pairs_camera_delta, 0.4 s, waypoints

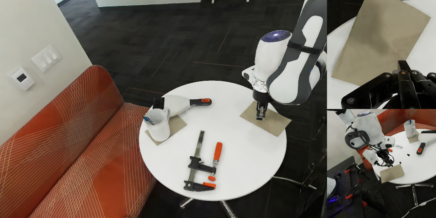R 381 32 772, 23 67 71, -37 73 -57, 0. Camera 699, -20 -66 -72

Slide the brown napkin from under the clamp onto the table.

position x=+19 y=-5 z=+16 rotation rx=+0.8 ry=-1.2 rz=+0.6 grip=-1
